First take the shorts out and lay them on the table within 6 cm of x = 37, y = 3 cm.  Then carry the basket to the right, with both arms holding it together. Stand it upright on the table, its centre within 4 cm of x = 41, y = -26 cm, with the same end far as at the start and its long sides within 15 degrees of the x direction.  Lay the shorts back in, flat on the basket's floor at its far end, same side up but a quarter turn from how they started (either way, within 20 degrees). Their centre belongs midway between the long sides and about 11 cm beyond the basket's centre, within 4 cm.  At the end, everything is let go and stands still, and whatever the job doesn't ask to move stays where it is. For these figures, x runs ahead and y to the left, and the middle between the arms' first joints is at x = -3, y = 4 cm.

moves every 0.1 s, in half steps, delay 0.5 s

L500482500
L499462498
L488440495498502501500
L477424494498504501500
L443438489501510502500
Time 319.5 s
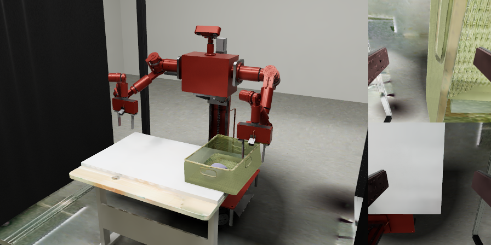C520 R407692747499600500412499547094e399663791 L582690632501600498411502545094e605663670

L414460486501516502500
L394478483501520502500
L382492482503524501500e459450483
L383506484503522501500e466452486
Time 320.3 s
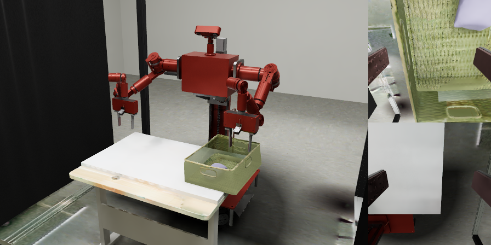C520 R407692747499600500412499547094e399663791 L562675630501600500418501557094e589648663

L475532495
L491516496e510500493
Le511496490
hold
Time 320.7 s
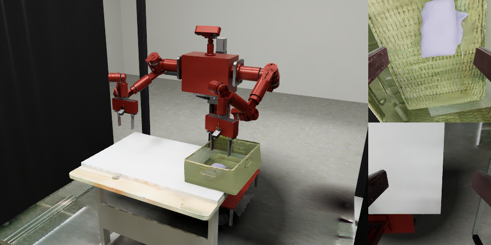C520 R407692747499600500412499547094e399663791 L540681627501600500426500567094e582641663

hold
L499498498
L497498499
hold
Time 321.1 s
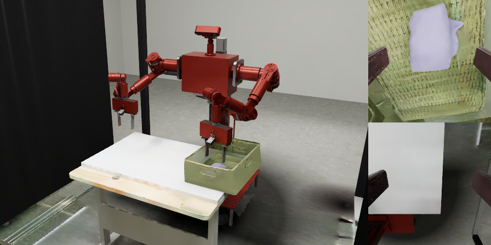C520 R407692747499600500412499547094e399663791 L536687627501600501426500568094e581641663

hold
hold
hold
L497514499
L496526497500502500500
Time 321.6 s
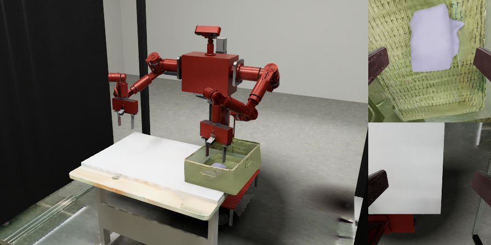C520 R407692747499600500412499547094e399663791 L536687627501600501426500567094e581641663

L496546497
L497562499
L498562501
L500558500e519520501
L500540500e519512497
L501524502
L500510500500502500460
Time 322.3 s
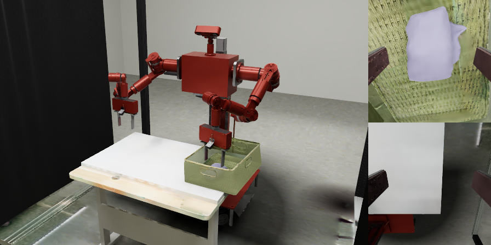C520 R407692747499600500412499547094e399663791 L534694626500600501427500568094e582643664

L500502500500502500460
L500500500500500500460
L500500500500500500460
L500500500500500500460
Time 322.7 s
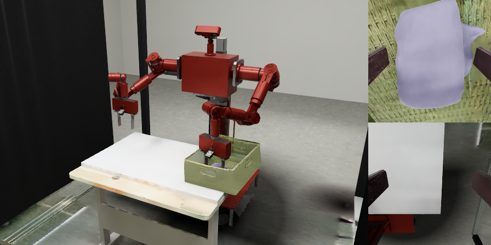C520 R407692747499600500412499547094e399663791 L534705626501600501427500568094e585647664

L500500500500500500460
hold
hold
hold
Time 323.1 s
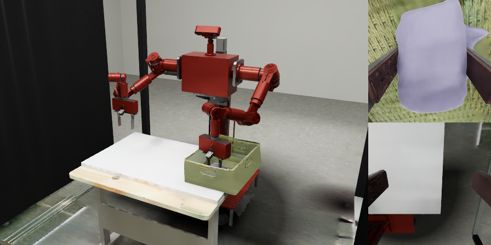C520 R407692747499600500412499547094e399663791 L534705626501600501427500568063e585647664

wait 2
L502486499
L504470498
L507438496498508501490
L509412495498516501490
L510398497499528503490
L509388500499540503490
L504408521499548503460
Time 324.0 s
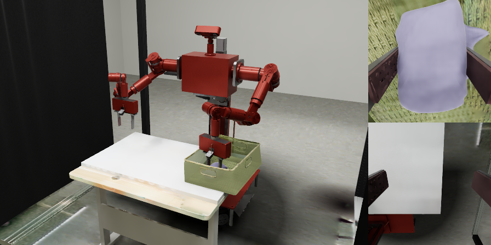C520 R407692747499600500412499547094e399663791 L535704627501600501427500569063e585646664

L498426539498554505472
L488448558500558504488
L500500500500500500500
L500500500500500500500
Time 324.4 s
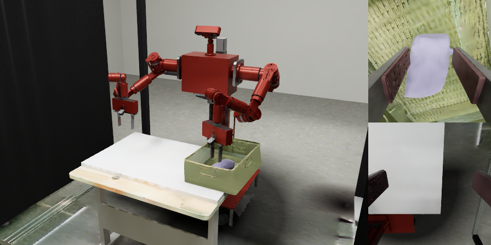C520 R407692747499600500412499547094e399663791 L537685626500600500440500580037e585639660

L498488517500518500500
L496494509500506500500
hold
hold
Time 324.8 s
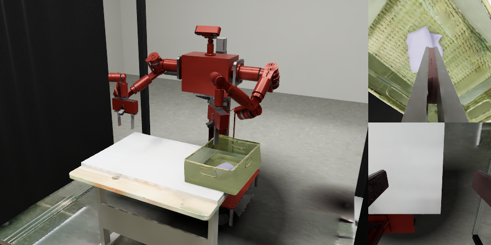C520 R407692747499600500412499547094e399663791 L536671633497600500469499595000e585634657

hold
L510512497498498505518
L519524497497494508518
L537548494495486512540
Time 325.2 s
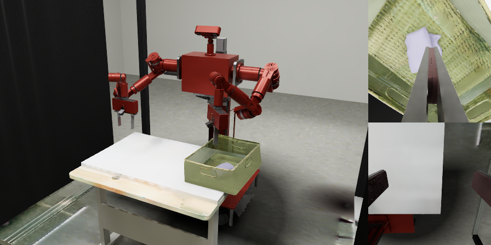C520 R407692747499600500412499547094e399663791 L535670634497600500473499596000e585635658

L550566492491480518540
L548562493492482515540
L541552497495486512537
L523530497497492508524
L510512497499496503507
hold
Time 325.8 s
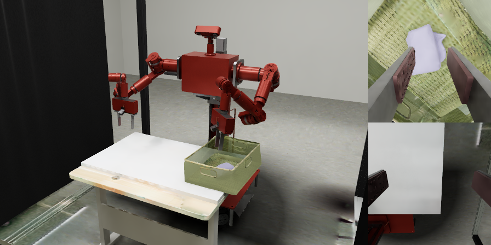C520 R407692747499600500412499547094e399663791 L541677633489599496466500594044e593644659

hold
hold
hold
hold
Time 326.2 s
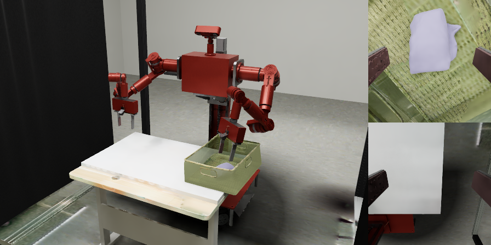C520 R407692747499600500412499547094e399663791 L548686632482598492458500591092e604656663

hold
L497514499
L495530498
L492552497500502500500
L488568495
L488568495
L488562495
L492542497
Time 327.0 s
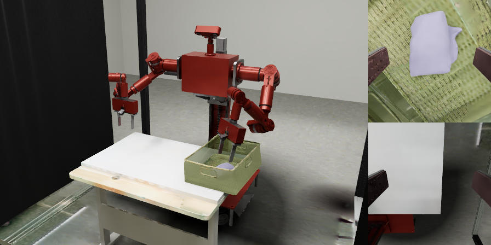C520 R407692747499600500412499547094e399663791 L547688631481598491457500590093e604657664

L496524500
L498512501500502500460
L500504500500500500460
L500500500500500500460
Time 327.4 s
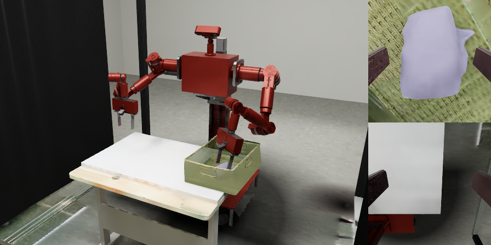C520 R407692747499600500412499547094e399663791 L545701630481598491457500590093e607662668

L500500500500500500460
L500500500500500500460
L500500500500500500460
hold
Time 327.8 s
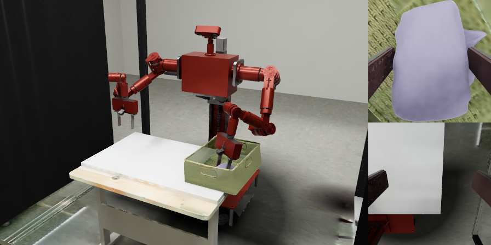C520 R407692747499600500412499547094e399663791 L544706630481598491458500591070e607663669

hold
hold
hold
L499486503
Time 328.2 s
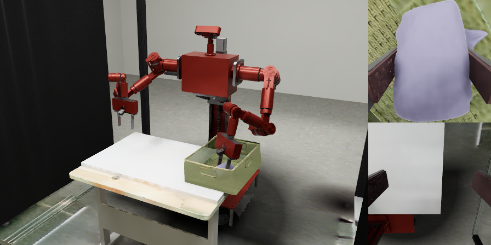C520 R407692747499600500412499547094e399663791 L544706629481598491458500591063e607663669

L498472501
L496444500500506500490
L496418502500512500490
L494400505500520500490
L489390510500528500490
L483400527500538500490
L478416543498546501490
L461440559498550501490
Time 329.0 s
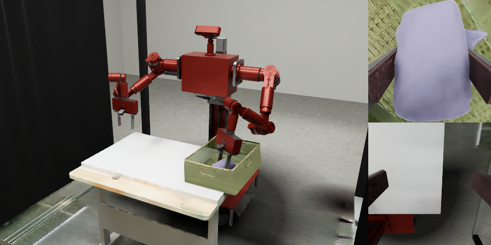C520 R407692747499600500412499547094e399663791 L544698630482598492460500592063e605659666

L448458573500552500490
L432480576500544500490
L419494574500538500490
L409500577500536500490
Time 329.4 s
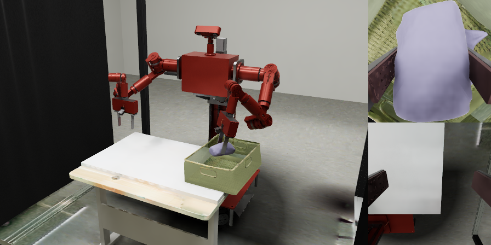C520 R407692747499600500412499547094e399663791 L542679633480598496480500598063e600649659

L406504574500532500490
L406508574500532500490
L407510573500530500490
L420530562500526500490e460476519
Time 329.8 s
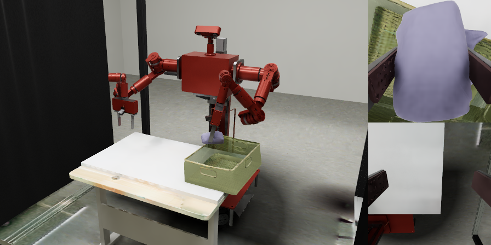C520 R407692747499600500412499547094e399663791 L529669650480598504520500598063e588642660

L430552552500522500490e473486514
L446580535500516500490
L453598527500512500490
L465602523500508500490
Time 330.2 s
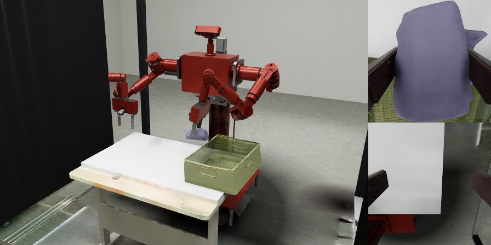C520 R407692747499600500412499547094e399663791 L509671666482598509544499590063e575638666

L469596518500506500490
L480578513
L486558507500502500490
L493536504
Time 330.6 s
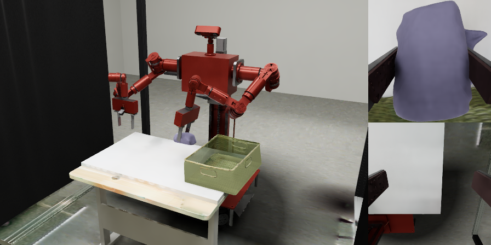C520 R407692747499600500412499547094e399663791 L494684676483598512557500582063e568637671

L497520504
L498508501500500500522
L500502500500500500522
L500500500500500500515
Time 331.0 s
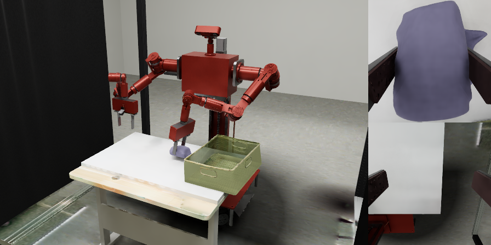C520 R407692747499600500412499547094e399663791 L489703680484598513560500580063e566643676

hold
hold
hold
hold
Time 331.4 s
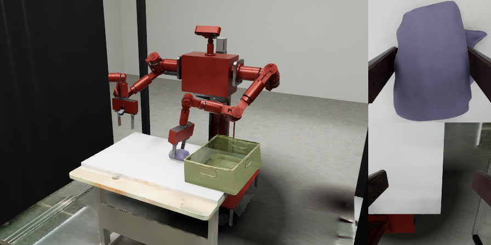C520 R407692747499600500412499547094e399663791 L488707680484598513561500580077e566644677

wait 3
R510494485498500496500 L503486496
R522488473497500495500 L504470495
R545476447494500488500 L513442491503498501500
R562466425491500482500e513480439 L521418484503494501500
R572460413488500481493e517474433 L530400475506486499500
R576458408487500480493 L536392470511482499500
R585462413488500481495 L550404462515474499500
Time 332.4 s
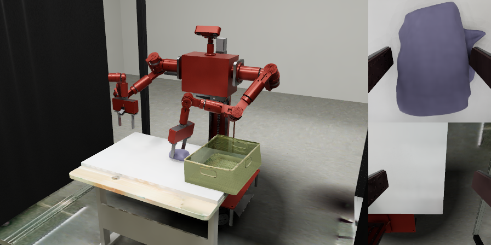C520 R409691745500600500412501547094e399663789 L488705680484598512561500579084e566643676

R592468421490500481500 L561414457518466500500e547470448
R603476430491500482500 L577440449524456499500e569492446
R610482438492500484500 L591460441529450499500
R614486442492500484500e557502463 L601474438529448499500
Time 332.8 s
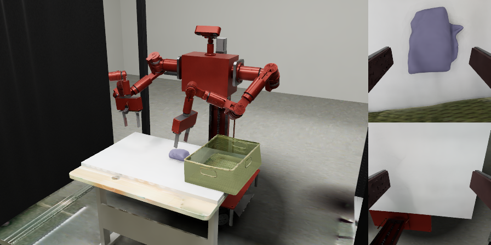C520 R422684729513599493413515547089e404659776 L494686676483597515555496583084e568638671

R615486444490500485500e559502467 L602478440530446498500
R616486446490498485500 L605482443530444498500
R616486446493500486500 L607484446530446498500
R616488446493500486500 L613492457531448499500
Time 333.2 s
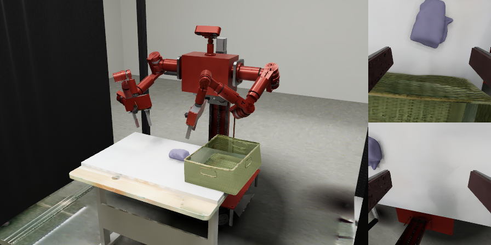C520 R443678712527595485417531546086e415658763 L508670666478594525529482594084e579634661

R618486445490500485500 L618498467530446498500
R616486446492500484500 L621500473530446498500e585544516
R616486446493500486500 L622500475529448499500e582540523
R616486446493500486500 L619504474529450499500
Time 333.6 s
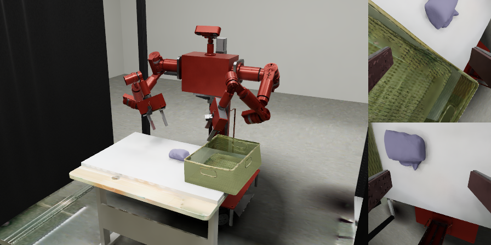C520 R468675700537590478421543544086e428658756 L530665653466588535488460591084e598641656

R617486448492500484500 L619506474529452499500
R609488450493500486500 L606512474520466499500
R604488452493500486500 L594520473511478499500
R573490466493500490500e519484490 L564518480506490499500
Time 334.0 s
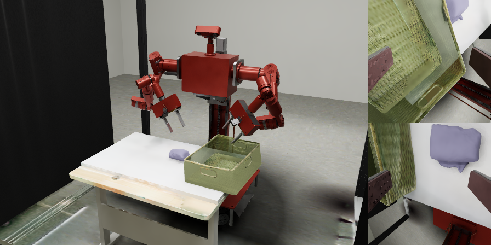C520 R493672688547584472427555541086e443657751 L556664646452579537454441567084e618649657

R546494480495500496500e501486488 L538516487
R521496489 L517508493
R505498497 Le513498502
Le510498502
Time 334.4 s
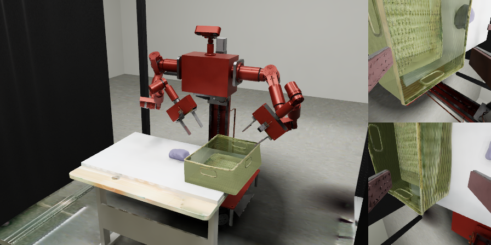C520 R517669676556576468434565538086e455655749 L580666640442574534438432539084e634653661

hold
hold
hold
R504516498 L496514502
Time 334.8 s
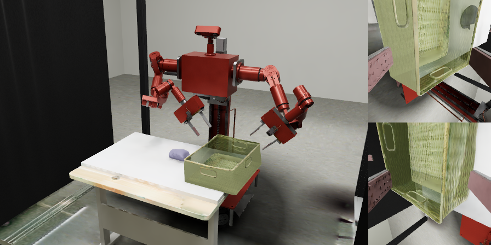C520 R525668672558573465436568536086e458652747 L587668638441573534437432536084e640653663

R508530494 L492530502
R515554490 L485554506
R520572487 L481572507
R521572489e498518513 L481572510
R519566490e493512508 L481566510
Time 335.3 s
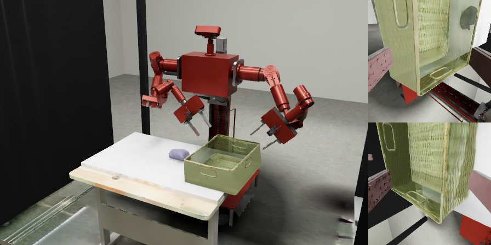C520 R525668672558573465436568536086e458652747 L587668638441573534437432536084e641653663

R512544494 L486546507
R507526496 L492528506
R504512500502500499460 L497512504500500500460
R502502499502500499460 L500502500500500500460
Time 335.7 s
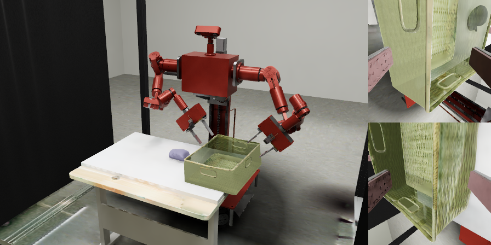C520 R529681670559573465436568536086e459656750 L584681639441573534437432536084e640659668

R500500500500500500460 L500500500500500500460
R500500500500500500460 L500500500500500500460
R500500500500500500462 L500500500500500500462
R500498500500500500466 L498500501500502500462
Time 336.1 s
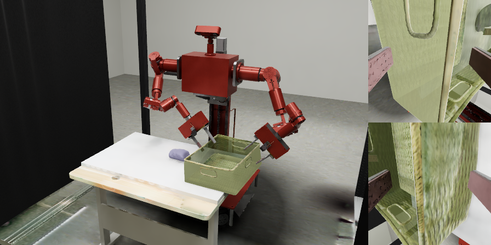C520 R531689668559573466436568536077e459658751 L581689640441573534437432536076e639663672

R500500500500500500466 L500500500500502500462
R500500500500502500466
hold
hold
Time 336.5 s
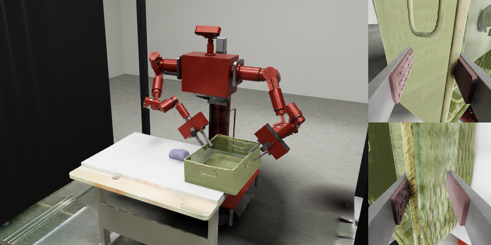C520 R531690668558574466436567537035e459658751 L582690640441573534436432536038e639663672

hold
hold
R498490501 L498490501
R496478502 L496478502
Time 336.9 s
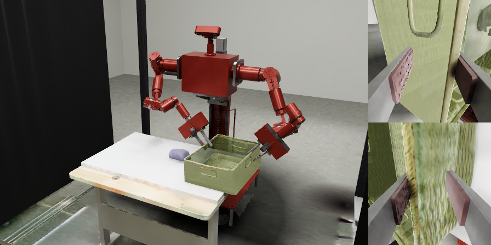C520 R531690668558574466436567537035e459658751 L582690640442574534436432536038e639663672

R488456504 L489456506
R483436507 L481436507
R472422510 L470422511
R462414513e458472477 L461416516
R442430523e444484488 L441430524
R424448531 L425448533
